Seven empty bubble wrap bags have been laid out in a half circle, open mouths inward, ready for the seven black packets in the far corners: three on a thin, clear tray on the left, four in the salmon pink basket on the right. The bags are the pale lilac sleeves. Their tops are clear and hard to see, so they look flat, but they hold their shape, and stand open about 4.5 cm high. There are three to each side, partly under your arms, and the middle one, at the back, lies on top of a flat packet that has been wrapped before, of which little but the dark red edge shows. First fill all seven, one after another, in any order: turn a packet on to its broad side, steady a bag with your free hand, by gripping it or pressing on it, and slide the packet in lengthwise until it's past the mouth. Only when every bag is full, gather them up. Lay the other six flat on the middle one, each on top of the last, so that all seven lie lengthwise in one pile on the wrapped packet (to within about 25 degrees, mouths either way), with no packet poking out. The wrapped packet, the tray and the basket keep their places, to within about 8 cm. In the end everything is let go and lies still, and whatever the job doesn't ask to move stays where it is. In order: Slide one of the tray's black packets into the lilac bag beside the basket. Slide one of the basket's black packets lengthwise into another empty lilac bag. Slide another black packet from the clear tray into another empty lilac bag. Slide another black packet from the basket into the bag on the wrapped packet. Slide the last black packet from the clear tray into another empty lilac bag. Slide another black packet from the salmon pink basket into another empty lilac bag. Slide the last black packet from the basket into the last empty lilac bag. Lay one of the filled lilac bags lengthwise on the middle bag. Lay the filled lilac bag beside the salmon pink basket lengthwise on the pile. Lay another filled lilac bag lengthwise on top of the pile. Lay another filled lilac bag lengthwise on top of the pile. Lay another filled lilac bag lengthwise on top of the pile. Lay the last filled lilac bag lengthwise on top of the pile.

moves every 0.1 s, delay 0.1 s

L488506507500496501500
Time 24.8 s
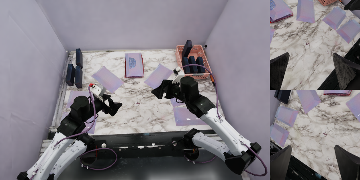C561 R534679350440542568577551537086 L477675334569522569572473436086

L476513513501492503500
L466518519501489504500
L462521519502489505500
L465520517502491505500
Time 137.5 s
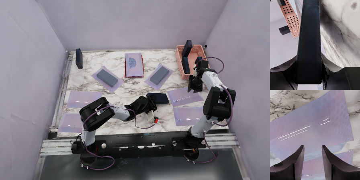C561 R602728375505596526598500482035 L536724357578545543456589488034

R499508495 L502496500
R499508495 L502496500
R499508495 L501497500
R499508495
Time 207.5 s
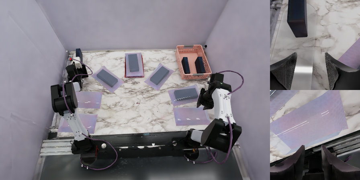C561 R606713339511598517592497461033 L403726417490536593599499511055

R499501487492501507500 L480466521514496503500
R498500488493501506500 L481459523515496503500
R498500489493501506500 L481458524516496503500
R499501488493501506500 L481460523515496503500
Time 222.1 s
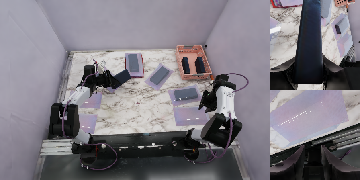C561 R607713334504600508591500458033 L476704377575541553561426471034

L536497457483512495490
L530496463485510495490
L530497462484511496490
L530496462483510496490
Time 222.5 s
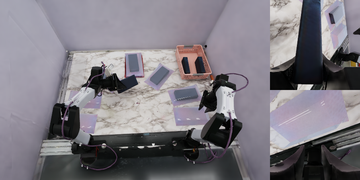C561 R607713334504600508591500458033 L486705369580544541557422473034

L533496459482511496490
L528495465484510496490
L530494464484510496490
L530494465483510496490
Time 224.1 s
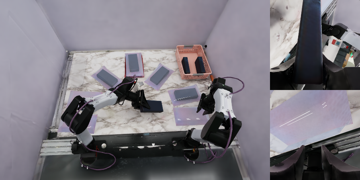C561 R606720333503600506591500458033 L524711335587549490549413496034

R502519504 L530509482488508494490
R502517504 L524505485490507495490
R503515504 L521502489493506495490
R503513505 L518498494496505495490
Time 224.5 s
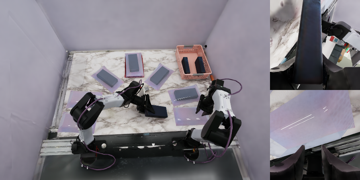C561 R606724333503600506591500458033 L531718331586547482548412501034

R502513504 L517499497497504495490
R502512503 L516501499497504496490
R502511503 L514498499497503496490
R502509502 L513495500498503496490
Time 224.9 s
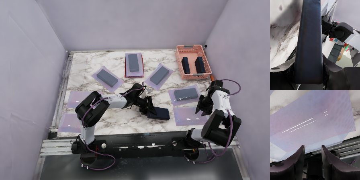C561 R607726333503600507591500458033 L535722330587546481547412502034

R501509502 L512494499498503496490
R501509502 L511494500498503497490
R501509501 L511496500498503497490
R501509501 L511497500498502498490
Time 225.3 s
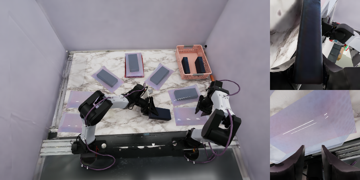C561 R607728333503600507591500458033 L537724330587545480546411502034

R501507501 L509495500498502498490
R501506502 L507493500498502498490
R501506501 L505491501498502498490
R501506502 L504491501
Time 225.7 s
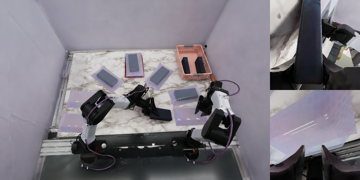C561 R607728333503600508591500458033 L539725330587544479545411502034

R501506502 L504491501
R501505502 L504491501
R501505501 L503492500
R501505501 L500496497497502500490
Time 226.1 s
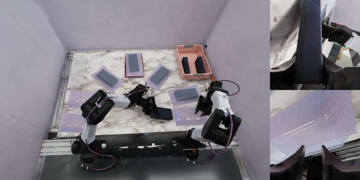C561 R607728333503600507591500458033 L540723331588543480544410501034

R501505502 L498500494497502501490
R501505501 L497502494497502501490
R501505502 L497502496
R501505502 L498502498
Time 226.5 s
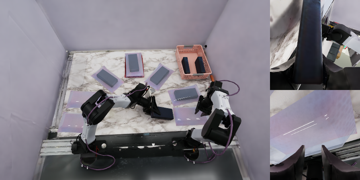C561 R607728333503600507591500458033 L540722330588542478544410502034

R501505501 L499502499
R501505501 L499502499
R501505501
R501505502
R501505502
R501505501 L503509500501497502490
R501505501 L506517500502495503490
R501505501 L512516502502495503490
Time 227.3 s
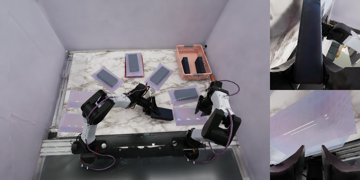C561 R607728333503600507591500458033 L540723330588542477544410503034

R501505501 L517513504503496501490
R501505502 L518507506502496501490
R501505502 L517504508501495502490
R501505501 L519497509502495500490
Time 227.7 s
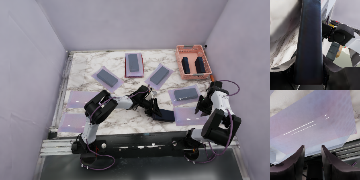C561 R607728333503600507591500458033 L544725328587542476544410503034

R501505501 L520490509504495497490
R501505502 L516491507503496493490
R501505501 L513492504503498490490
R501505502 L511495506504498490490
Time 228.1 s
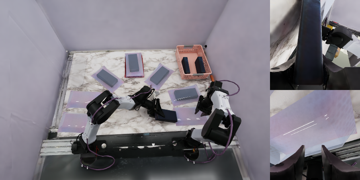C561 R607728333503600507591500458033 L547725328588541476543410504034

R501505501 L509499505504498491490
R501505501 L508501505504498492490
R501505502 L508501504504499493490
R501505502 L508502504504499493490
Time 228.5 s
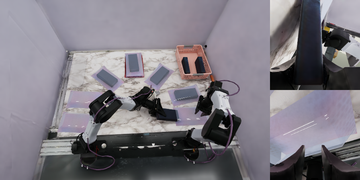C561 R607728333503600507591500458033 L550726329591536478538408504034

R501505501 L506500504503499495490
R501505502 L505499503503499496490
R501505501 L504498503502498497490
R501505501 L503498503502498497490
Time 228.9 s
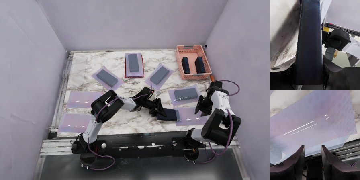C561 R607728333503600507591500458033 L551727329591534478535406503034

R501505502 L503497503502498497490
R501505502 L503497503502498498490
R501505501 L503497503502498498490
R501505501 L502497503502498498490
